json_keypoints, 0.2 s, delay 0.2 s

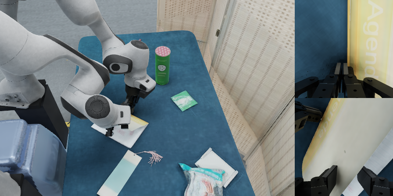R 405 4 76, 1 45 -90, -5 -89 -45, 30. L 488 103 22, -16 -20 -97, -57 -78 26, 2. Camera 506 -583 932, 5 63 -77, 100 -9 0
{"right": {"points": [402.9, -49.3, 183.8, 405.7, 26.4, 87.4, 403.4, -18.0, 65.3]}, "left": {"points": [507.0, 127.2, 138.3, 481.5, 94.4, 25.2, 494.3, 111.6, 19.5]}}

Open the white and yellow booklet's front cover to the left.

{"right": {"points": [419.1, -31.8, 221.9, 433.8, 39.3, 123.2, 423.7, -4.7, 102.5]}, "left": {"points": [510.8, 170.1, 155.6, 483.1, 121.2, 48.0, 503.9, 149.6, 36.1]}}
